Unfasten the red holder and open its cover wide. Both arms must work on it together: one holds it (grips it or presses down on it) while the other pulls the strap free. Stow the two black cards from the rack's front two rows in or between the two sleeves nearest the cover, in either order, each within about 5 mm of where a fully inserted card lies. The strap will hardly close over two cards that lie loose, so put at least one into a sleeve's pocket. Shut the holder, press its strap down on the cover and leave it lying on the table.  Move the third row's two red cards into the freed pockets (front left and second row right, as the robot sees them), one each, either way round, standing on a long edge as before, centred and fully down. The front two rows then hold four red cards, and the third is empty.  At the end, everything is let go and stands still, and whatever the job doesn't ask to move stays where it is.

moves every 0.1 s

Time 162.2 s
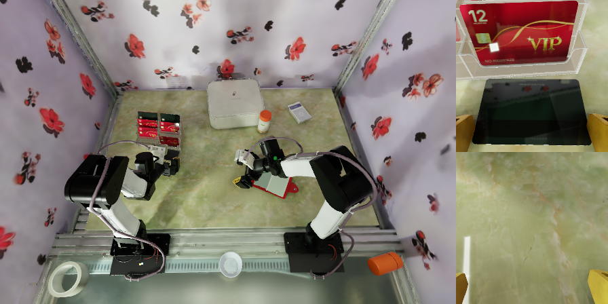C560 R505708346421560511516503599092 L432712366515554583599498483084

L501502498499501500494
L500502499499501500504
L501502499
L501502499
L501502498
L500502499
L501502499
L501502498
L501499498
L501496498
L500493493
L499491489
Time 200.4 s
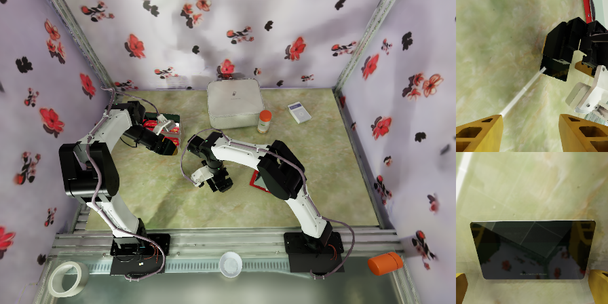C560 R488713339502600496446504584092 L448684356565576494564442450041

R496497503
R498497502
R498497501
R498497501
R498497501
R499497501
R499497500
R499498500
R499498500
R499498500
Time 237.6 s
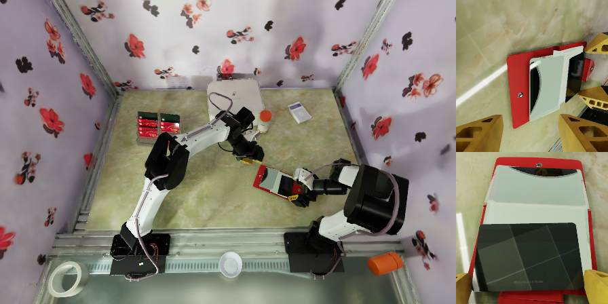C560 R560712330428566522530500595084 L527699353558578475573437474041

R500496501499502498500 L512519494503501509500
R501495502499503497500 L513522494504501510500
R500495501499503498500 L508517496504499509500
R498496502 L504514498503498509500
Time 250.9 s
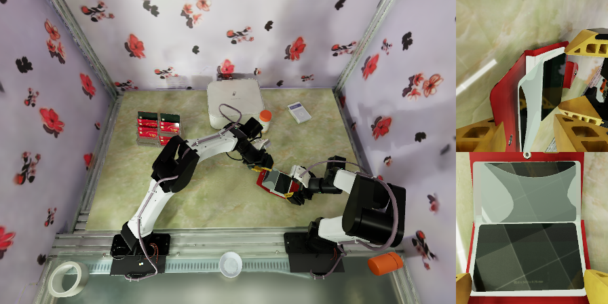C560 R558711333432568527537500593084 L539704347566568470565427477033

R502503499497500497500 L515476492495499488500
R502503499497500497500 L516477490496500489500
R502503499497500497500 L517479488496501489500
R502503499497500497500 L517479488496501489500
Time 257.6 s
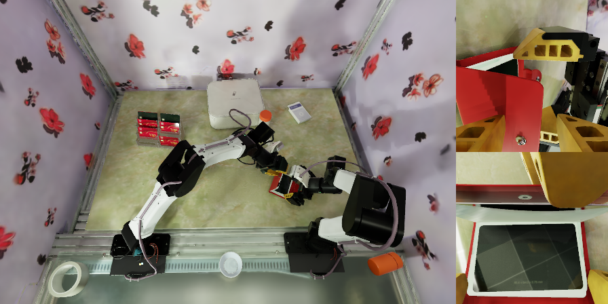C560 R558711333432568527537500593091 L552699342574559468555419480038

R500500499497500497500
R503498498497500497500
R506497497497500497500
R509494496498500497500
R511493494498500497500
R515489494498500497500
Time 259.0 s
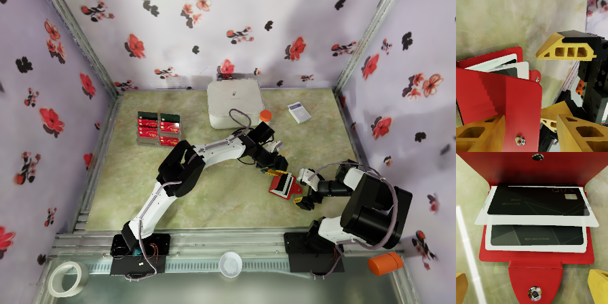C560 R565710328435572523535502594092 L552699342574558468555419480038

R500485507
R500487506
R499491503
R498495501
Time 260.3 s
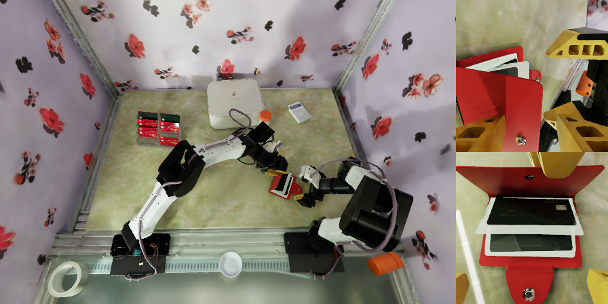C560 R565706329433570525537502593089 L552699342574559468555419480038

R492501505501502503488
R491502505502501503488
R489503504502501503488
R488504503502501503488
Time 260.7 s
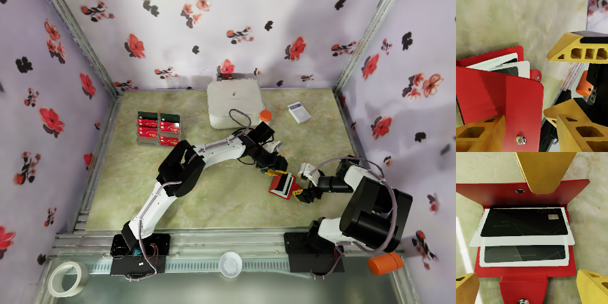C560 R563705332432568527539502592071 L552699342574559468555419481038

R487505502502501504488
R488505502502501504488
R488505502502501504488
R490505501502500503490
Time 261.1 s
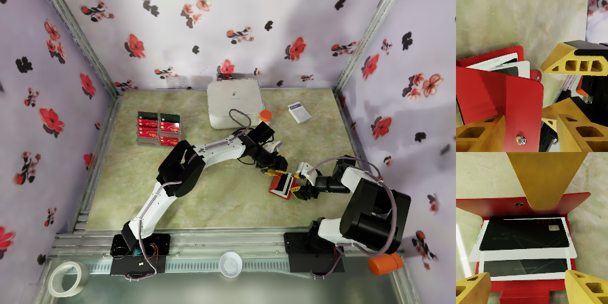C560 R561705333430565529541503591054 L552699342574559468555419481038

R492505500501500501494
R495505499
R495505498
R496506497
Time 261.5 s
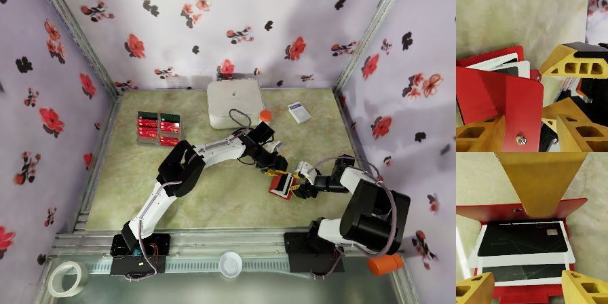C560 R560704333429564530541503591050 L552699342574559468555419481038

R496506497
R497505498
R498502499
R499501500
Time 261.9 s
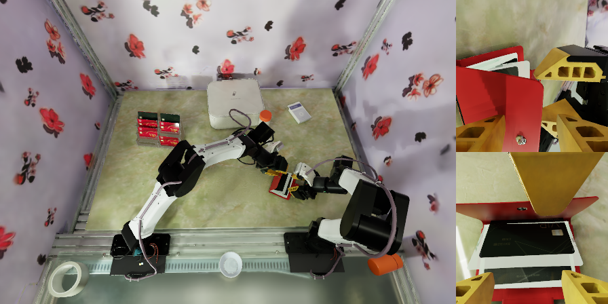C560 R559706333429564530541502591050 L552699342574559468555419481038

hold
hold
hold
hold
R498502500
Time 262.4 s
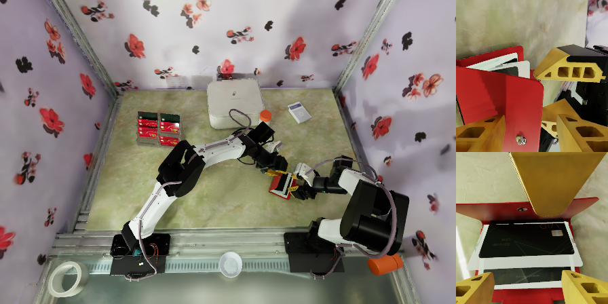C560 R559706333429564530540502591050 L552699342574559468555419481038

R496503501
R494503502
R495503503
R495503503
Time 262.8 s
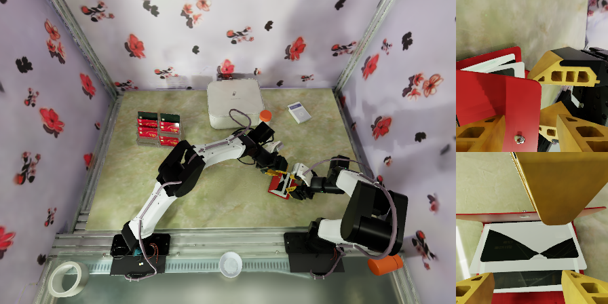C560 R557706333429564529540502592050 L552699342574559468555419481038

R496503503
R496503504
R496503504
R498502503
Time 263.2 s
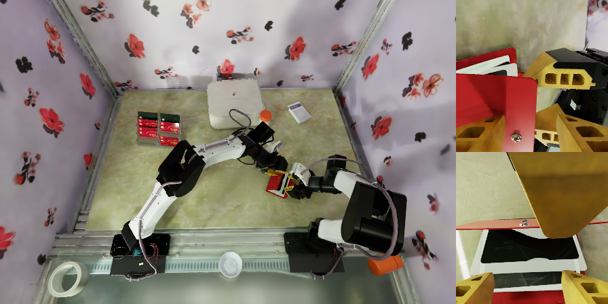C560 R555707333429564529540503592050 L552699342574559468555419481038

R500502502
R501501502
R501501501
R501501501
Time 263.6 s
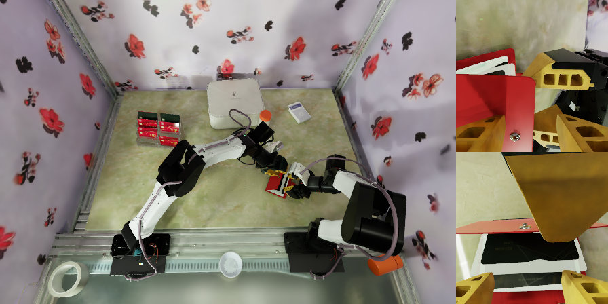C560 R555707334429564529540503591050 L552699342574559468555419481038

R502501501
R502501501
R502501501
R502501501
R501501501
R501501501
R501501501
R502498501502499502500
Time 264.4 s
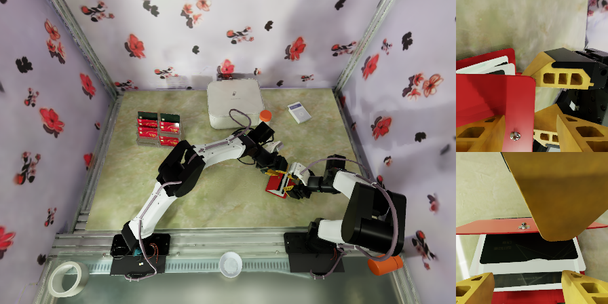C560 R555707334429564530540502591050 L552699342574559468555419481038

R502494500503499504500
R501492501503499506500
R499490500503498508500
R494491501502498509500
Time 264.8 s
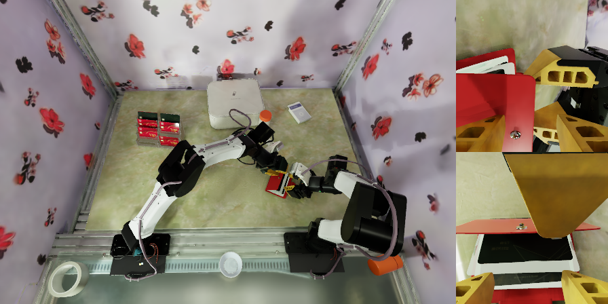C560 R556706334428562531540500592050 L552699342574559468555419481038

R491493502501498510500
R489494503501499509500
R489495505502500509500
R490496504502500508500
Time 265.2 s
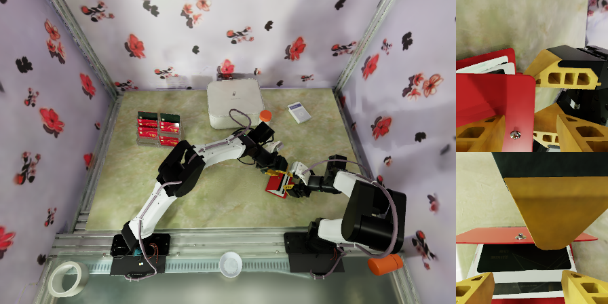C560 R554706335425558532539499592050 L552699342574559468555419481038

R489497502501500508500
R489497503500500508500
R490497502500500507500
R492497501499500506500
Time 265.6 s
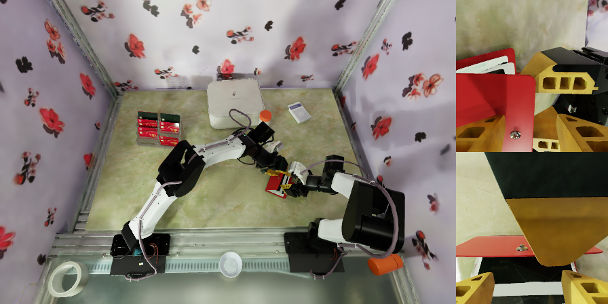C560 R552705336424556533539499592050 L552699342574559468555419481038

R495498500499500506500
R495498499499499505500
R496498498499499505500
R496499498498499505500
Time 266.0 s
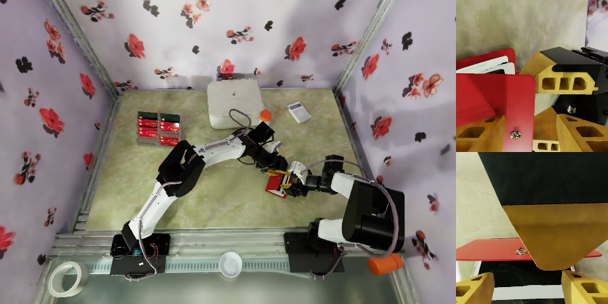C560 R552705336423555533539500592050 L552699342574559467555419481038

R496499498499499504500
R498499499
R499498500
hold
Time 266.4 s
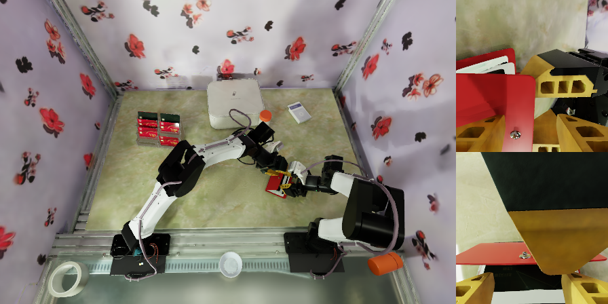C560 R551705336421553532539502592050 L552699342574559467555419481038

hold
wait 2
R501503500
R501505500
R501507500
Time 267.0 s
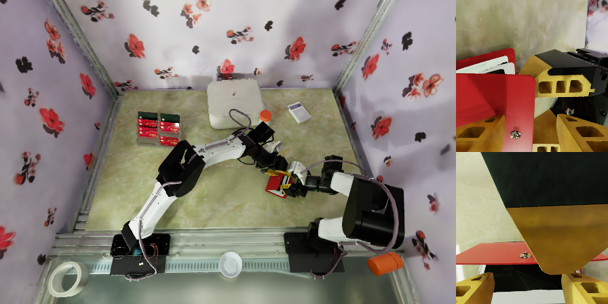C560 R551705336421552532539503592050 L552699342574559467555419481038

R500508499
R501508499
R502507499500501499500
R503507498499501498500
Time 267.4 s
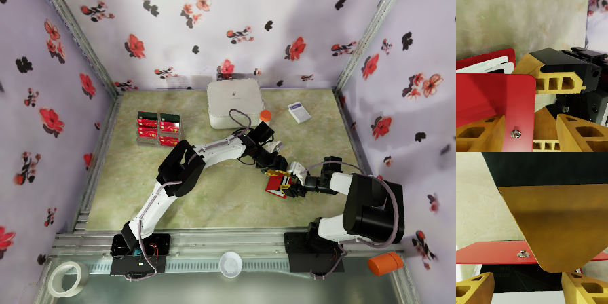C560 R551707336421552532539502592050 L552699342574559467555419481038

R503508497499500497500
R504509496498500496500
R505510496498500495500
R506511496497501495500
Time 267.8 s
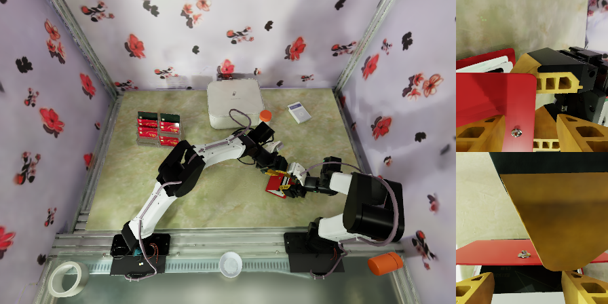C560 R551707336421552532538501593050 L552699342574559467555419481038

R507511495497501494500
R507511495497501494500
R507510496497501494500
R506510496497501495500
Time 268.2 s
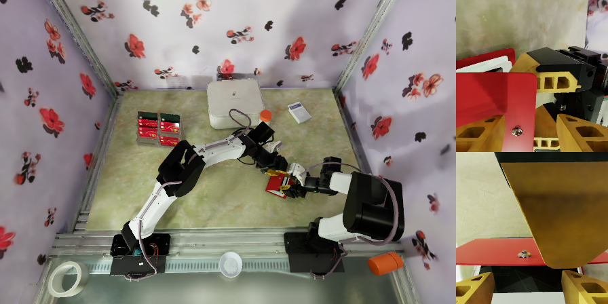C560 R551708336421552532538501593050 L552699342574559467555419481038

R506509496497501495500
R506509496497501495500
R505508496497501495500
R504507496497501496500
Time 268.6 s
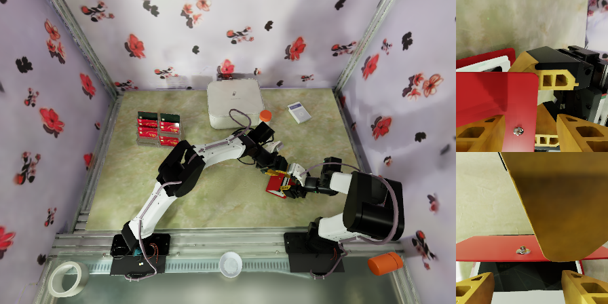C560 R551709336422554532538501593050 L552699342574559467555419481038

R503506496497501497500
R502505497498501498500
R502504497
R501503497
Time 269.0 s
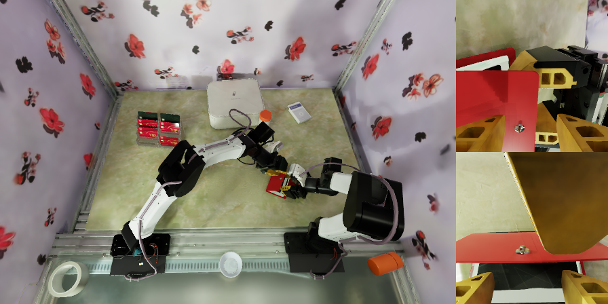C560 R552709335423555532538501592050 L552699342574559467555419481038

R500502497
R500502498
R500502498
R500501498
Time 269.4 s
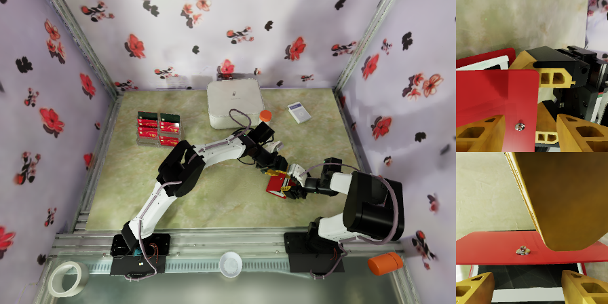C560 R552710335423555532539501592050 L552699342574559467555419481038

R499501498
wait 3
R500500498
R502500498
R503500498
R503500497
R503500497
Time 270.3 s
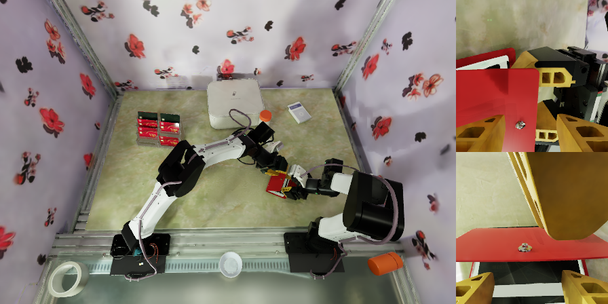C560 R553710335423556532539501592050 L552699342574559467555419481038

R503500498
R502500498
hold
hold
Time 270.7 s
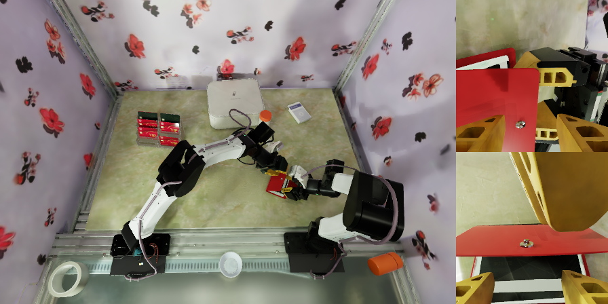C560 R554710334423556532539501592050 L552699342574559467555419481038

hold
R501497500
R501495500498499499500
R500492501
R500490502
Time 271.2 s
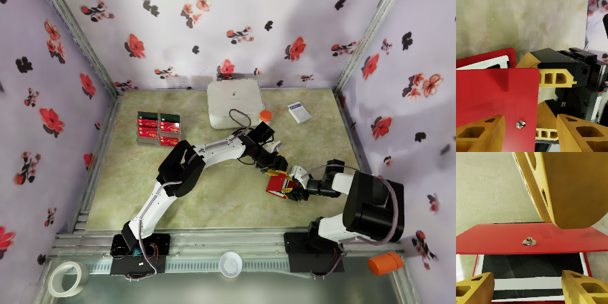C560 R554710333424557531539501592050 L552699342574559467555419481038

R501487502498500498500 L495498501
R502485503 L491497502500499500500
R502482504499500498500 L487496503
R502479506 L485494503
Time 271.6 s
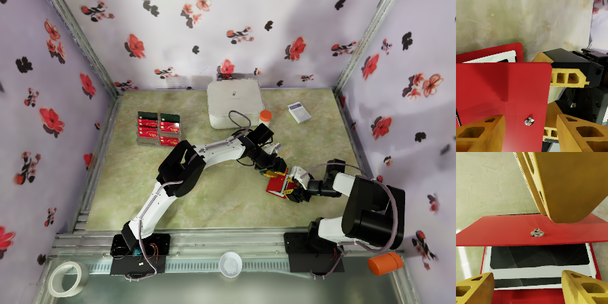C560 R555710331427563528539505592050 L550701341573559466557420482038

R504478508502499499500 L484487507
R506476510504499499500 L483483508503500498500
R507477512505499499500 L484483507503500498500
R507478512506499499500 L485485504
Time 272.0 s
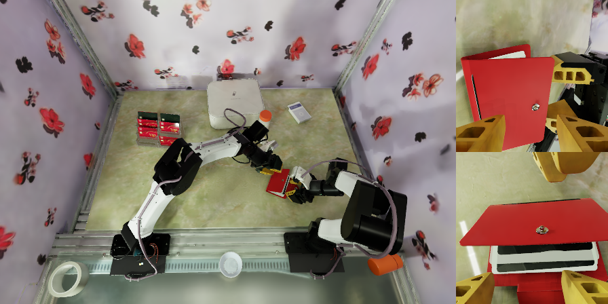C560 R558709329431568524540508591050 L547700344574559468557419483038

R506479512506499500500 L486489502502501500500
R504479514507499501500 L486491502502501501500
R502480515508499502500 L485491502502501502500
R500480517509499503500 L485490503503501502500
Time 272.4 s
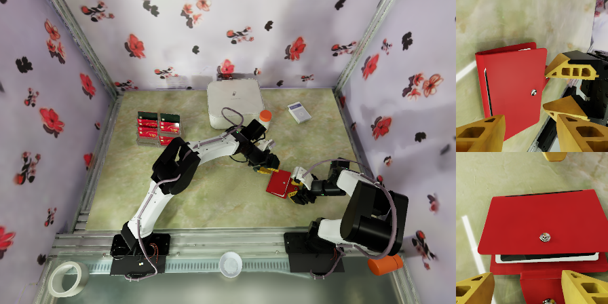C560 R559709328433571522540509591050 L545700344573560467558420483038

R499479518510499503500 L487489502503501501500
R499479519510499503500 L490488502
R499479519510499504500 L493489501
R498482516509499504500 L494490500
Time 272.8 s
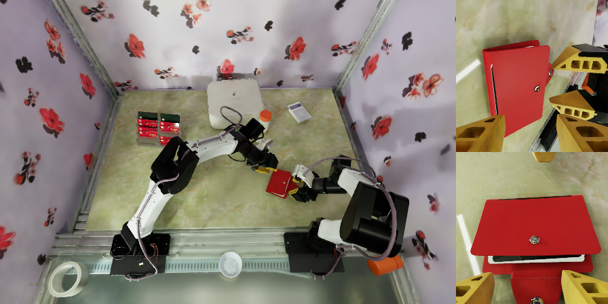C560 R560707330434570525539505592050 L543700345572561467558421482038

R496487510506499505500 L494490501
R495491505504500505500 L494490501
R496494504503500504500 L495491501
R498496502 L496495501
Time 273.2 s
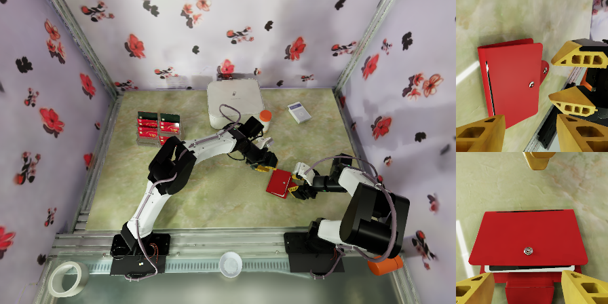C560 R559705332431567527539503592050 L542697345573561468557420480038

R499498502 L497501500
L498505500
L499504501
L500503501
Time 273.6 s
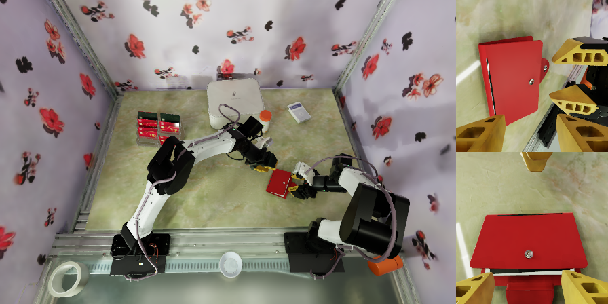C560 R559704332430566527539503592050 L541697344573561468558421480038

L500502502
L501502502
L501502501
hold
hold
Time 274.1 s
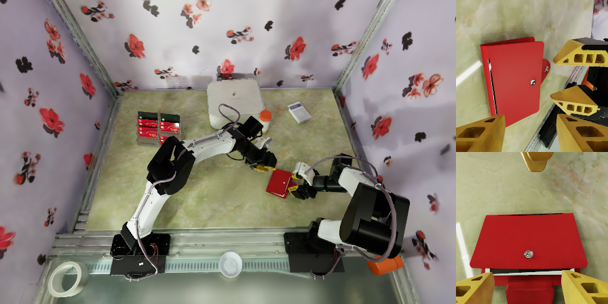C560 R559704332430566527539503592050 L541697345572561468558421480038

R501500499495505501500 L490500505501500502500
R500500498490510503500 L479498510501500504500
R500500496485515505500 L469496514502500506505
R499501494482517506500 L464493515503500506505
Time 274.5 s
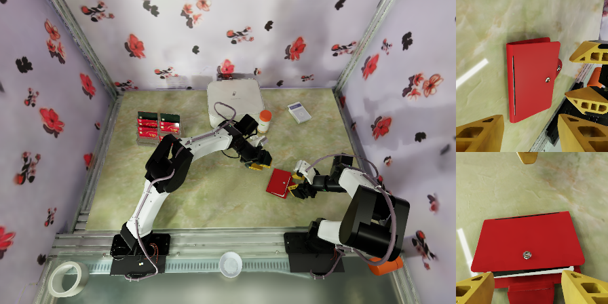C560 R559703332430566529544507589050 L536699347570564469561423481040

R499503492480518507500 L464488513504501506505
R498504490478519508500 L466484510505502505500
R498505488477519508495 L466485509504502506500
R497506486477519508495 L466486509504502506500
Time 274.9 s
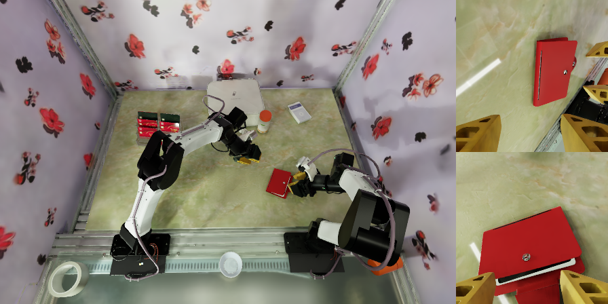C560 R559702333431565532559524577047 L524697353566570472567428479044

R497507486481515506500 L476489506503502505500
R497509485481514506500 L479487506503502504506
R496510483481513506500 L482486505504503503506
R496511483481512506500 L482485506504502503500
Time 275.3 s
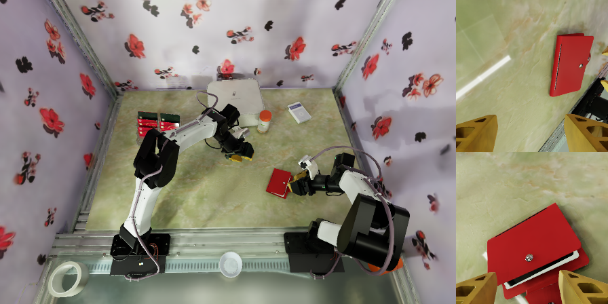C560 R559701333432565533566536566046 L516697355562574472570433477050

R496511483484509504500 L486485506503502502500
R497511483482511505500 L493485503
R496511482480514506500 L498487500
R496511482477516507500 L500489498
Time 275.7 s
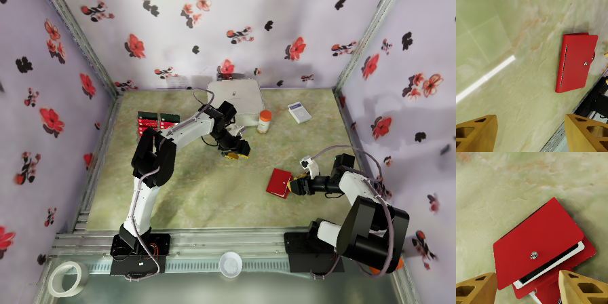C560 R558701332432565533570546554046 L513696357560575473571434476050

R497510481476518508500 L501489499
R497510481475519508495 L501489499
R497511481474519508495 L502490500
R496511481474519508500 L501493499
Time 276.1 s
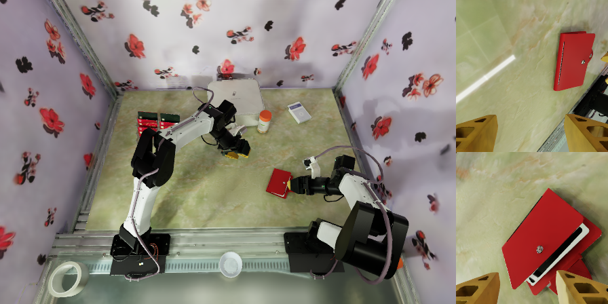C560 R558700331432565534573559533042 L513694357560575473571434475050

R497512481474519508500 L501495499
R496511481474519508500 L501498499
R497511481474519508500
R497511482474519508495
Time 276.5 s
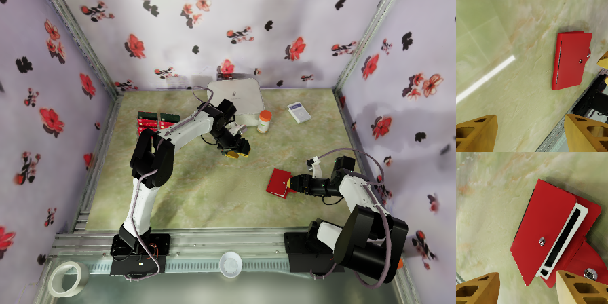C560 R558700329433566534572569509041 L513693356560575473571434475050

R497512481474519508495
R497512481474519508500
R497511481474520507500
R498511483479515505500
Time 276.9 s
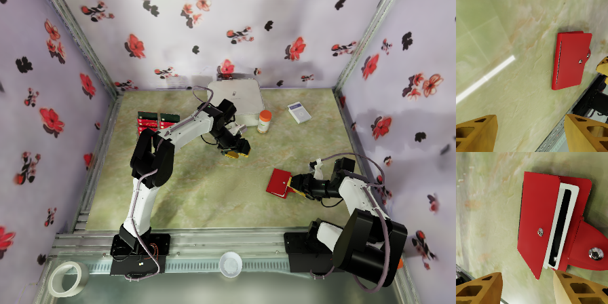C560 R557700328433566534566574485037 L513693357560575473571434475050

R498512485484509503500
R498513486488505501500
R498513486490503500500
R499513486491502500500
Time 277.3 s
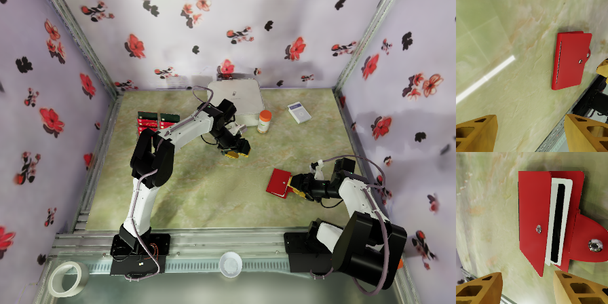C560 R557700327434567533563574477037 L513693357560575473571434475050

R498513486492501500500
R499510489493500500500
R500507493496500499500
R500504497
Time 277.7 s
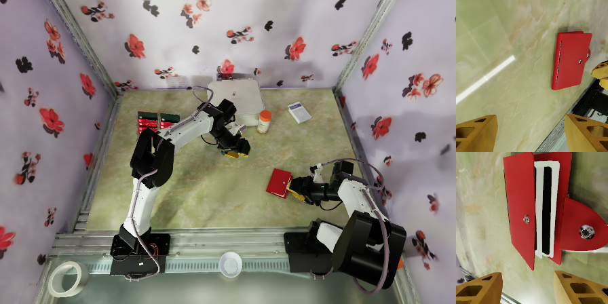C560 R557702325434569530563572473037 L513693357560575473571434475050

R500502498
hold
hold
hold
R500500502505495499500 L511508495500500499494
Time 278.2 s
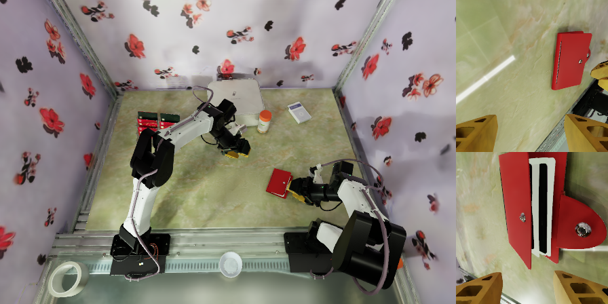C560 R557703324434569529564572472037 L513693357560575473571434475049

R501501503511490497500 L521515490500500498494
R502501504516486495500 L529523485499499498488
R503500506520484495500 L534530480497499498488
R504500508523483494504 L535534480497499499488
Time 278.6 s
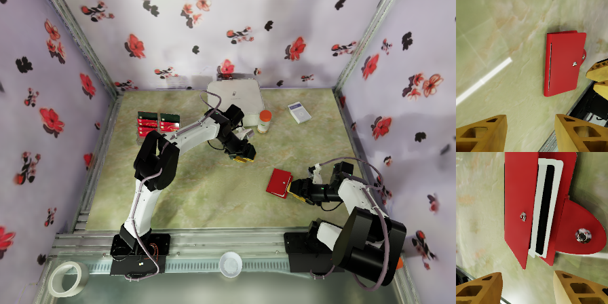C560 R558704324434569529569571486038 L522695352562574473568432473033

R503499509524482494500 L534536483497498498488
R502498510526481495505 L533542485496497499488
R502497512526481495500 L531548484495497501488
R502497512527481495500 L526547486495497502488
